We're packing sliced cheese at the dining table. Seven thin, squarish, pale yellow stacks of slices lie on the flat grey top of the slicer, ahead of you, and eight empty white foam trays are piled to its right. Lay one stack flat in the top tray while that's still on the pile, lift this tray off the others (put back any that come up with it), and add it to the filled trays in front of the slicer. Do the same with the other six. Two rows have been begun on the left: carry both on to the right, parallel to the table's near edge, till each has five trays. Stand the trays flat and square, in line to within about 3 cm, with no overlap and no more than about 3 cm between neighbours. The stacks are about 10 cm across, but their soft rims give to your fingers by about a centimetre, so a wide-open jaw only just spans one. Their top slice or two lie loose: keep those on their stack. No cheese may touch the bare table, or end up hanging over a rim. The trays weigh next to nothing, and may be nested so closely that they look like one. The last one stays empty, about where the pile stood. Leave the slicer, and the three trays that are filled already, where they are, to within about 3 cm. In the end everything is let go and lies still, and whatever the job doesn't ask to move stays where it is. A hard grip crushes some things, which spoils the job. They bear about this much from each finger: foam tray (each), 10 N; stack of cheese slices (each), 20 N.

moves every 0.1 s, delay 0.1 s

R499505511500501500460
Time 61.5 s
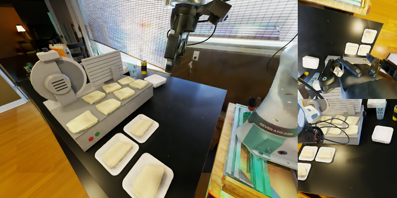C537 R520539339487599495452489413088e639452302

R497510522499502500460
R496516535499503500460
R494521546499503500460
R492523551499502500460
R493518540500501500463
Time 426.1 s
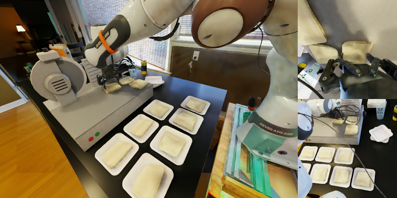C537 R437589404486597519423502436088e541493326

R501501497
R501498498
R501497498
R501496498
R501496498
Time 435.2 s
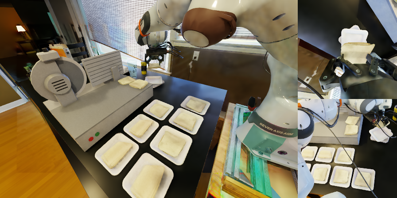C537 R510580464500597524400501498083e543492336

R489502497
R490501497
R491500498
R493500499
R495500501
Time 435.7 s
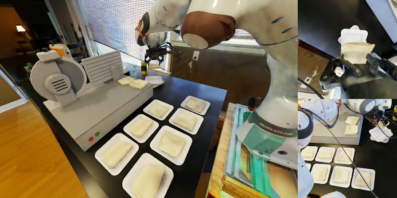C537 R509580463499597524400500498083e542493335

R497500502
R498499503
R499499502
hold
hold
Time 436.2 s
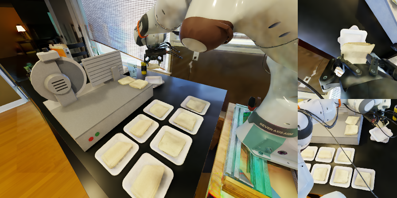C537 R508580463500597524400501497083e542494334

hold
hold
hold
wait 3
R499513499
R499525500
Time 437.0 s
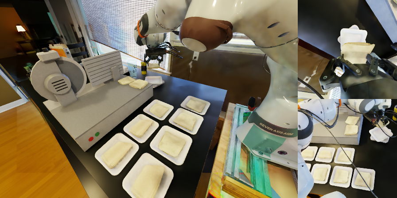C537 R508581463500597524400500497083e541495335

R499538501499501501500
R500546504
R501537507
R501538508
R499536508503500500500
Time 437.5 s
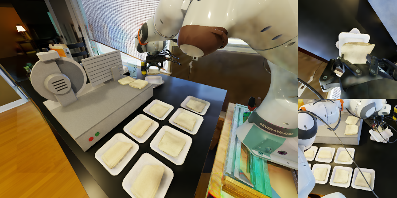C537 R508593462499598520400499498083e541499337

R498530507
R499528508
R499524508503500500500
R499521508503500500500
R499516507503500500500
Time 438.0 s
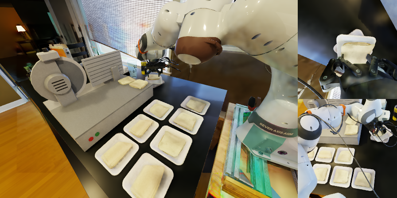C537 R508606462499598520400499498083e539505340

R499513507503500500500
R499511507503500501500
R499510506503500501500
R499510506503500501500
R499510506504500500500
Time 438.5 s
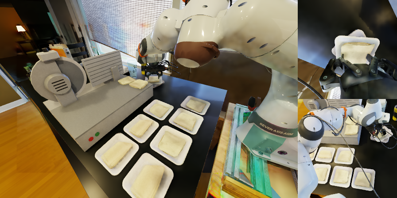C537 R508610462499598519400499498083e539507341

R499510506504500500500
R500508506504500500500
R500506506503500500500
R500503506503500500500
R500501506503501501500
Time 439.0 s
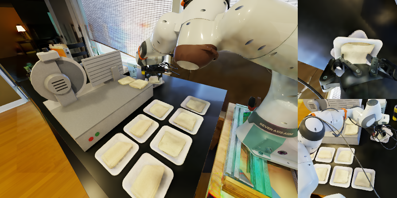C537 R508613462499598520400500497083e538509342

R500500506503501501500
R500500505503501500500
R501500504
R501500502
hold
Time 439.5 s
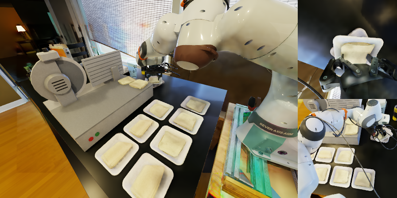C537 R508613464499598522400499498083e538509342

hold
hold
hold
R501500499500500500505
R501500499500500500505
R501489499
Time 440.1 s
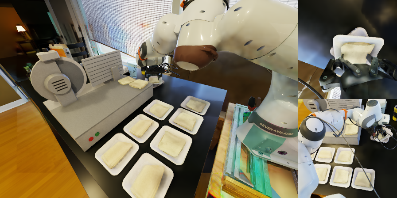C537 R508613464499597523400499498086e538509342

R501479498
R505472498499500505500
R508467495497500509500
R515474492494499516460
R521481490493498522460
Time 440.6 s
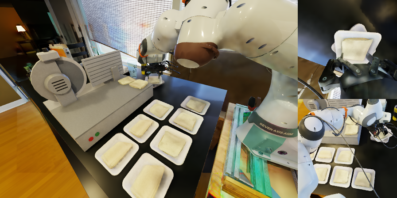C537 R508608466496597524400496499087e539506342

R524487489492497526460
R524491488492496528460
R522491487493496528460
R518488486493495529463
R516487485493495529473
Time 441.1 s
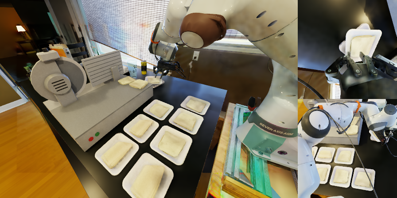C537 R519606467467593518406466500034e548494350

R514486484493495530483
R514485485494495530493
R514484487494495530500
R513485488495495530500
R511485489496496530500
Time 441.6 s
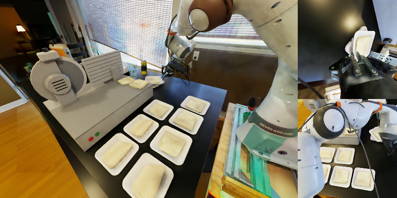C537 R528605465438578509422438503016e558487360

R506486491498497523500
R498491492498497520500
R491493492499497517500
R487496492499497517500
R489498494499497515500
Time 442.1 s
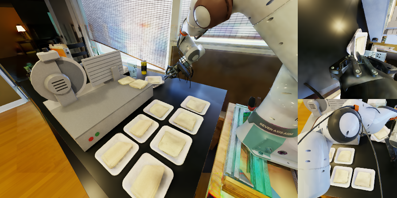C537 R530605464423564506436423505016e565487368

R492501497500498514500
R494503499500498514500
R494503500500498512500
R495501501501497508500
R496499503501497506500
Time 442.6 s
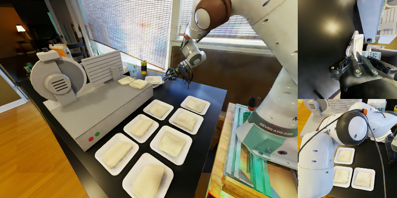C537 R528606462415553504447415507016e568489372

R495496503502497504500
R495495503502498504500
R495496502502498504500
R497497501501498503500
hold
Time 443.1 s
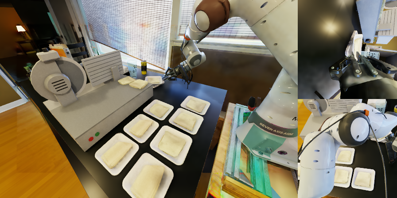C537 R527606462414550503450414505016e568491374

hold
hold
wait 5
R500503500501500500500
R499506500501500501500
R499506500
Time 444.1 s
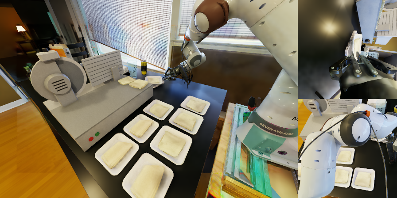C537 R527606463413549502451413504016e569492375

R500506500
R501504500
R501501501
hold
hold
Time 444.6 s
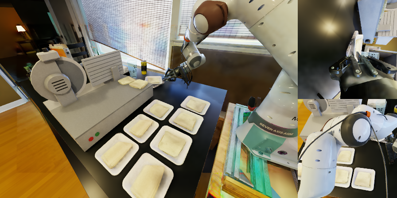C537 R527607463413548503452413504016e568493375

R497501501
R494503501
R490505501
R488507500
R491506501
R492506501
R493506502
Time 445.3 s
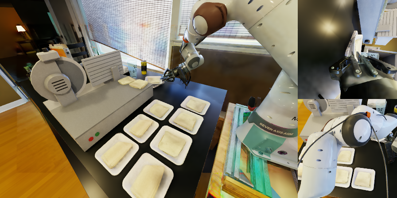C537 R523608462412547502453412503016e568494375

R492506502
R494506502
R493507502
R493507502
R494506502
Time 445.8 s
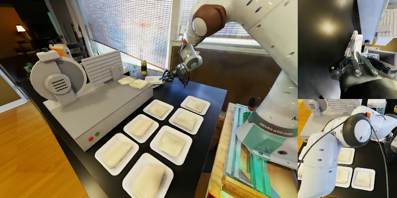C537 R521609463411546502454411503016e567495376

R496506502
R498505502
R499504502
R499504502
R499504502
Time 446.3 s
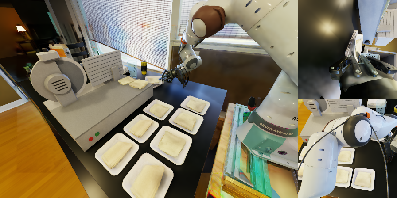C537 R520610463411546502454411503016e567496376

R499503501
R499502500
hold
hold
hold
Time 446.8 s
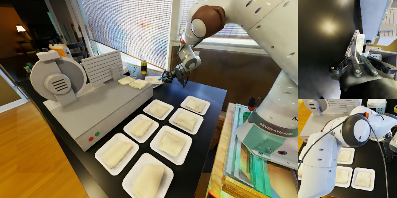C537 R519611463412548503452412503016e566496375

R502499500
hold
hold
hold
hold
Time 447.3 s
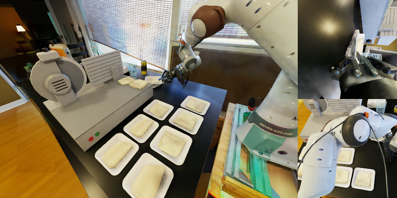C537 R520611463413549503452413504016e566496375

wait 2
R500499499500499501492
R500499499500499501492
R499498499500499503494
R499497499500499504500
R498494499500499508500
